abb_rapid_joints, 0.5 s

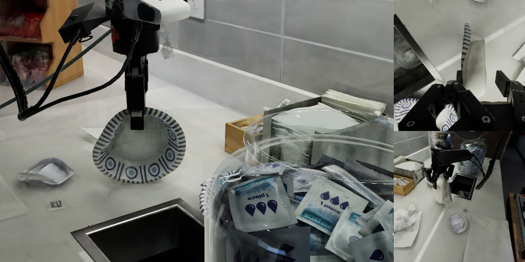R joints 2 10 14 -119 0 132 43, 560 169 121, 1 6 -100, 47 88 6, 54. Camera 228 -569 406, 48 80 -36, 86 -52 0
MoveAbsJ [2.0,10.3,14.1,-119.3,-0.2,132.0,43.1], vmax, fine, tool0;
g_MoveTo 53.6;

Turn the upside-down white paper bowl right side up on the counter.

MoveAbsJ [14.7,30.5,10.8,-87.8,-19.8,99.7,58.9], vmax, fine, tool0;
g_MoveTo 54.3;
